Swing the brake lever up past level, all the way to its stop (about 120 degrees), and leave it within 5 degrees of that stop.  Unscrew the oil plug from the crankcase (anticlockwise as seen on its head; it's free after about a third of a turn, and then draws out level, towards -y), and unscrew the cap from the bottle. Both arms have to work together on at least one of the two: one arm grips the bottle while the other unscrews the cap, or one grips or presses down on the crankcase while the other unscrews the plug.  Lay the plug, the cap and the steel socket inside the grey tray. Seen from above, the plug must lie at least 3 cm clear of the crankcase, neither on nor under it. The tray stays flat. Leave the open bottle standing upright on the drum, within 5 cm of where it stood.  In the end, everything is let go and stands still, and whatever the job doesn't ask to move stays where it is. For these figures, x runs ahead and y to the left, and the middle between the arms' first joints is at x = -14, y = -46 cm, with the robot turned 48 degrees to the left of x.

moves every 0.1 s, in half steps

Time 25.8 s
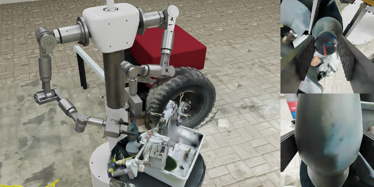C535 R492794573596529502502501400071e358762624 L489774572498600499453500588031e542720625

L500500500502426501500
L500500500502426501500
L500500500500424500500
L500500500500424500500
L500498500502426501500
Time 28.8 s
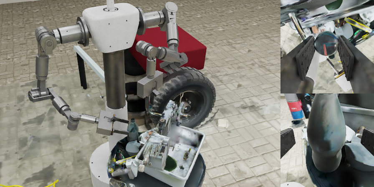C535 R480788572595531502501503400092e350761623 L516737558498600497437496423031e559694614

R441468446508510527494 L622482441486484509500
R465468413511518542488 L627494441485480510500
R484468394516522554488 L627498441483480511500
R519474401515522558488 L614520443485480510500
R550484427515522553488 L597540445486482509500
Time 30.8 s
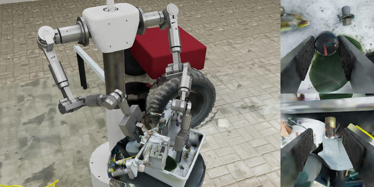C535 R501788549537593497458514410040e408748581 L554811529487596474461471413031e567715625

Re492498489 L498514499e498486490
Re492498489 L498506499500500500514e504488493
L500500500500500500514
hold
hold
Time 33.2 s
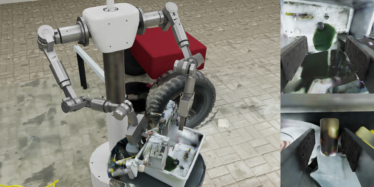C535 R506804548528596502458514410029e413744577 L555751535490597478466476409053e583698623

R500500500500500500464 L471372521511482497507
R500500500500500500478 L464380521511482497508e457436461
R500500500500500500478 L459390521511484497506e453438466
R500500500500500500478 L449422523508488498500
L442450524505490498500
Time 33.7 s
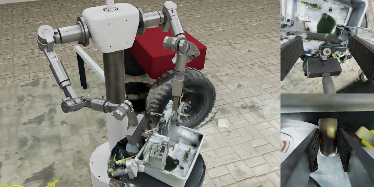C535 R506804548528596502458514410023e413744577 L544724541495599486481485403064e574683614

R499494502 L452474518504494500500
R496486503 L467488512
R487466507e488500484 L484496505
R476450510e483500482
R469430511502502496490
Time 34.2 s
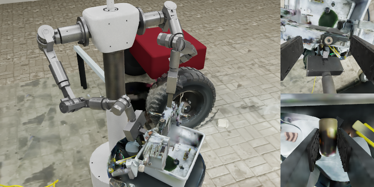C535 R502796550529596502458514410023e410745575 L538721543495599487482487402064e570681613

R465416515504504493490
R473402513508512481490 Le511490501
R485390508512520473490 Le512490502
R498400499517530459490
R510410494520536450490
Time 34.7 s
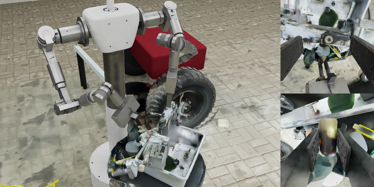C535 R499767551554584504448537423023e403749578 L537721543495599488482487403064e570681613

R512418495524538447490
R514422494525538445490
R520424492523540444490
R526426494523540444490
R547434498525538445490
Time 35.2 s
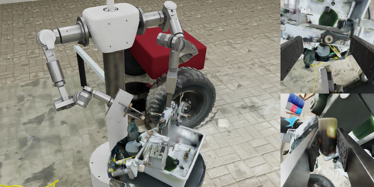C535 R504746547589545490456577454023e397757603 L537721543495599488482487403064e571680613

R564440498526540443490
R578444498524540442490
R589448500524540442490e523484614 Le509492500
R589458495523532453490e520486560 Le509492500
R582470491516524466490
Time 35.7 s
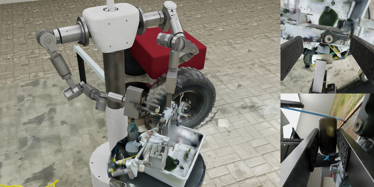C535 R526733546593504463489598484023e404755631 L537721543495599487482487403064e572680613

R574480480509514480490
R570490479505504491490e525498445
R549494481e508506438
R529494484
R514498491
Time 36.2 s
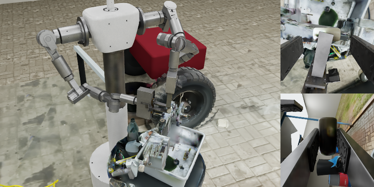C535 R539730541591498459496599488023e410754624 L537721543495599488482487403064e572680613

hold
Re495504493
Re495504493
hold
hold
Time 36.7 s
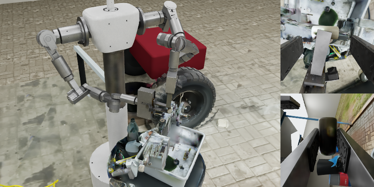C535 R540730542591499459496599488023e410754623 L537721543495599487482487403064e572680613

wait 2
L503508499
L505516498
L507526499
L508536498500502500500
L506536497500502500495
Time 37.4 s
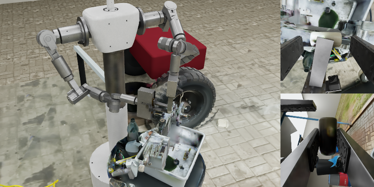C535 R540730542591499459496599488023e409754623 L539727542495599487482487403063e573683614

L502532496500502500495
L499522497
L500514500
L500508500500500500460
L500502500500500500460
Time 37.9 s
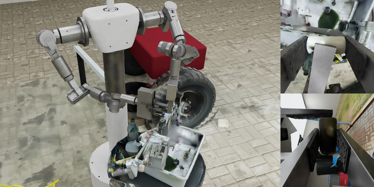C535 R540730542591499459496599488023e409754623 L539732542495599487481486403047e573686615

L500500500500500500460
L500500500500500500460
L500500500500500500460
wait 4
R500500500500500500518
R498500499500500500518
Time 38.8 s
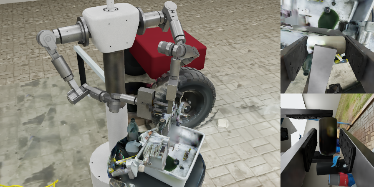C535 R540730542591499459496599488035e409754623 L539732542495599487481486403047e573686615

R500500500500500500510
hold
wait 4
R491500504 L512502495498504499490
R480500508 L523506492498508499490
R460498515 L540524489500518500490
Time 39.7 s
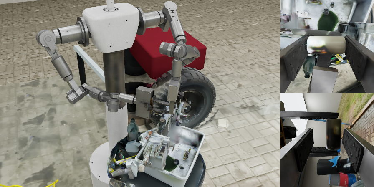C535 R537729543591498459497599487040e407755625 L542733541494599487475486404047e575687616

R444502524e442522515 L552538487499526502490
R438506528e433522512 L548568494497532501490
R437506525 L540594501497538501490
R456506519 L530612507499534502490
R473504513 L520620509497526501490e505572530
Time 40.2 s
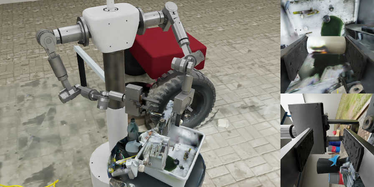C535 R523729549591498459496599487040e394759630 L553755540489598486446483418047e582696622

R487504507e479506493 L510626507500514500490e489576528
Re484506483 L501628507502506501490
L501626507
L499624506
L497616505
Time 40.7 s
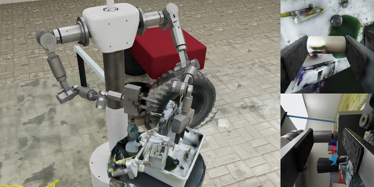C535 R522730550591499459496599488040e391760629 L554789541488598487442483420047e578711627

L498606504
Re491504486 L496580503e471528507
Re489504483 L496556503e475522505
L496542503
L496536503
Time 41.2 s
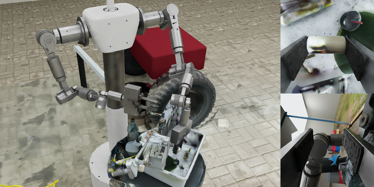C535 R522730550591499459496599488040e390760627 L554806541489599487442483420047e572717628

L497532501
L497528501
L497518501
Re492504485 L498512499
Re491504486 L500506500500500500514
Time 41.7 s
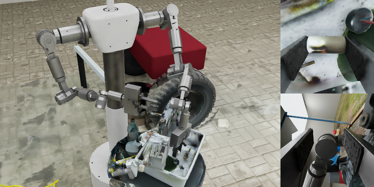C535 R522730550591499459496599488040e389761626 L553813542489599488442483420049e570717628

L498500499500500500509
hold
hold
hold
hold
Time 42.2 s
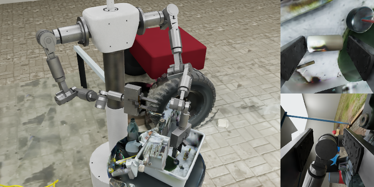C535 R522730550591499459496599488040e389761625 L553813542489599488442483420056e570717627

hold
L500490500
L502482501
L505458498
L506434497
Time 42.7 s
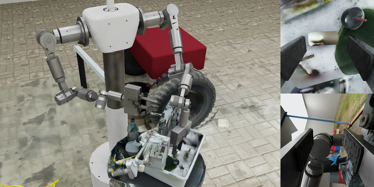C535 R522730550591499459496599488040e389761625 L553806541488599488442483420056e572716628

L507410495
L508394493
Re493502487 L510382490
Re493502487 L510376490
L508382489
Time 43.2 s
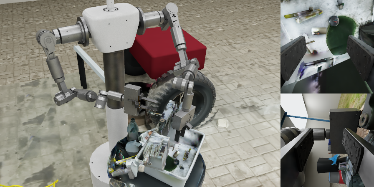C535 R522731550591499459496599488040e388761624 L555777540488599488442483420056e578707625

L511388488
L508420489
L505448491
L502476496
L500496500
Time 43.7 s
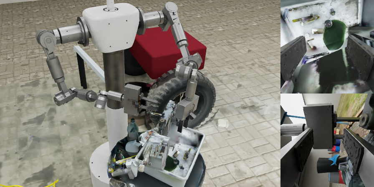C535 R522730550591499459496599488040e388761624 L557760537489599487442483421056e580698622

hold
hold
hold
hold
hold
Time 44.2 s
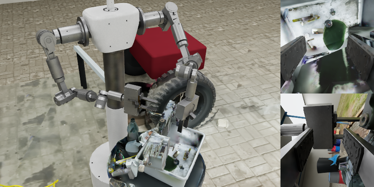C535 R522730550591499459496599488040e388761624 L557760537489599487442483421056e580698622

hold
hold
hold
hold
hold
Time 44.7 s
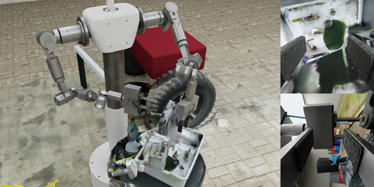C535 R522730550591499459496599488040e388761624 L557760537489599487442483420055e580698622

hold
hold
hold
hold
hold
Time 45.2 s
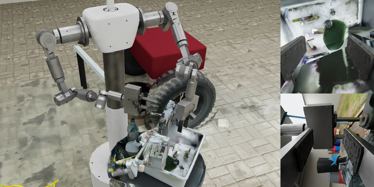C535 R522730550591499459496599488040e388761624 L557760537489599487442483420055e580698622

done
